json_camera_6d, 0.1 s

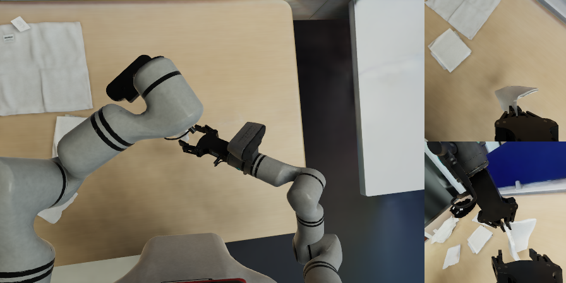R -56 -14 641, -80 -34 50, 59 -63 51, 64. L -100 -56 606, -13 2 99, 70 -70 11, 9. Camera 855, 13 -2 -99
{"right": {"position": [-0.056, -0.014, 0.641], "rotation": [-0.137, -0.699, -0.702, 0.587, -0.628, 0.511], "gripper": 0.064}, "left": {"position": [-0.100, -0.056, 0.606], "rotation": [-0.700, -0.710, -0.079, 0.702, -0.704, 0.106], "gripper": 0.009}}

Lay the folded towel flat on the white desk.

{"right": {"position": [-0.072, -0.021, 0.648], "rotation": [-0.134, -0.696, -0.705, 0.583, -0.631, 0.512], "gripper": 0.060}, "left": {"position": [-0.100, -0.056, 0.606], "rotation": [-0.700, -0.710, -0.077, 0.703, -0.704, 0.105], "gripper": 0.000}}
